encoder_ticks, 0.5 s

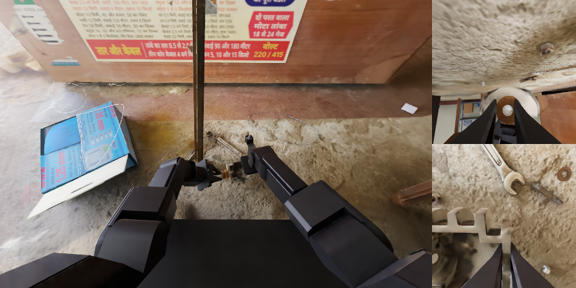R joints -18 3 31 -51 -17 -9 55, 525 -111 83, 17 4 -98, 22 -97 0, 8. L joints 19 3 -2 40 113 53 -26, 488 19 82, 17 -72 -68, 98 18 5, 21. Torso joints 312. Base. Camera 218 25 802, 50 1 -86, 0 -100 -1
1839,2087,2396,1468,1852,1943,2677,8,2264,2085,2023,2503,3329,2654,1754,21,312,0,0,2048

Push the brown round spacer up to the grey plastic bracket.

1839,2088,2396,1469,1854,1944,2678,0,2264,2087,2028,2505,3325,2659,1754,22,312,0,0,2048
